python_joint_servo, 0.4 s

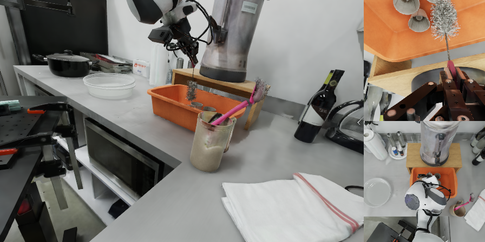R joints -39 25 41 -120 -100 174 85, 663 97 250, 65 9 -76, -11 99 3, 9. Camera 318 -512 299, 43 80 -42, 90 -41 14
arm.servo_j([-0.683, 0.437, 0.711, -2.100, -1.751, 3.039, 1.475])
arm.gripper.move(0.009)

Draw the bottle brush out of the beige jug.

arm.servo_j([-0.615, 0.502, 0.709, -1.994, -1.796, 2.967, 1.525])
arm.gripper.move(0.000)
